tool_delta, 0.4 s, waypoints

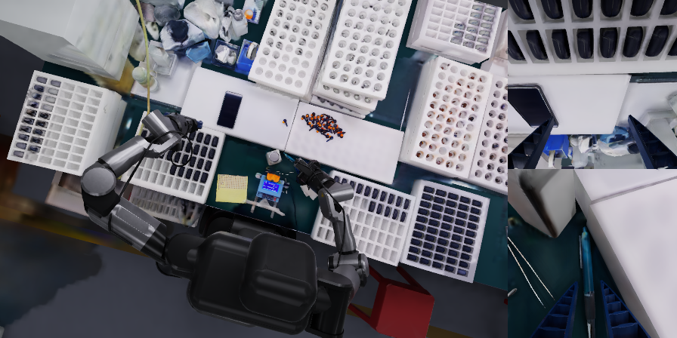R 213 1282 83, -37 81 46, 64 -14 76, 27. L -261 1148 265, 9 94 33, -96 0 27, 89. Camera 1287, 1 100 5, 100 -1 0

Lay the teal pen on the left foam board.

R499500504500499499494 L500500500500500499501
